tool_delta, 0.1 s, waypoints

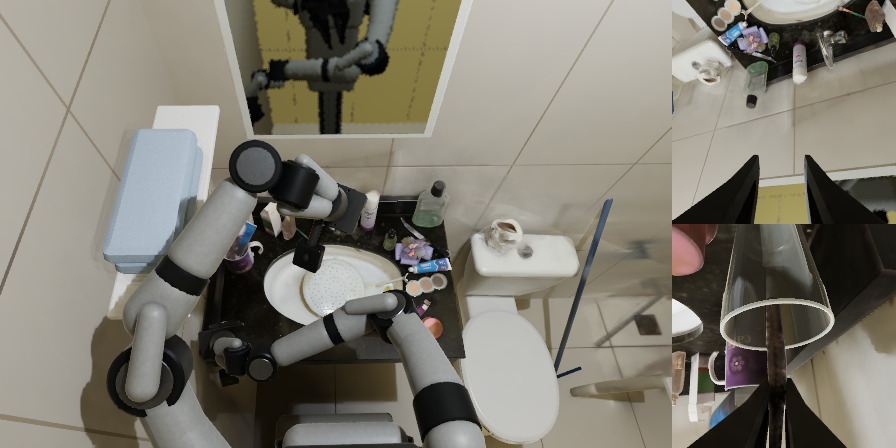R -266 1065 306, -26 75 60, -96 -12 -26, 9. L 19 649 394, 23 89 39, -90 4 43, 28. Camera 1196, 1 87 49, 100 -1 0

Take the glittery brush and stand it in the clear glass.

R507500507501499500491 L500500500500500500502
